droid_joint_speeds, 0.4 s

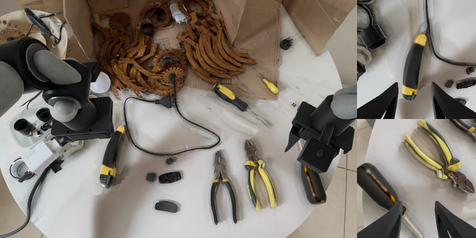R joints -65 30 -78 -53 -1 -48 -69, 431 -157 78, -32 22 -92, 56 83 1, 38. L joints -74 29 -91 -49 122 57 10, 465 242 95, 0 -12 -99, 4 -99 12, 39. Camera 280 79 603, 39 1 -92, 1 -100 -1

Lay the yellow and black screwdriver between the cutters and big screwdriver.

[-0.04, 0.03, -0.08, -0.13, 0.25, 0.53, 0.10, 0.57, 0.00, 0.00, 0.00, 0.00, 0.00, 0.00, 0.00, 0.56]
